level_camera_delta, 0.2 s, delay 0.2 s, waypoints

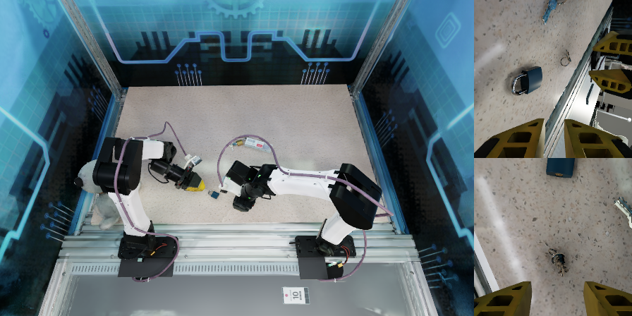R 8 890 346, -29 95 10, 34 0 94, 35. L -140 888 392, 83 47 -31, 44 -88 -15, 13. Camera 946, -1 86 51, 100 1 0

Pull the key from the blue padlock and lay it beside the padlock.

R500498498500498502501 L495499503500499503499
